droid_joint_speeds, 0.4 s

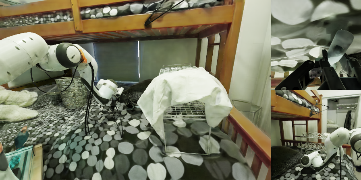R joints 39 63 -10 -72 -68 143 116, 738 346 66, 68 -32 -65, 43 90 0, 24. Camera 226 -500 514, 50 81 -29, 84 -54 -4

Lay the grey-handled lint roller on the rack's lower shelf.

[0.00, -0.01, 0.00, -0.01, 0.00, 0.00, 0.00, 1.00]
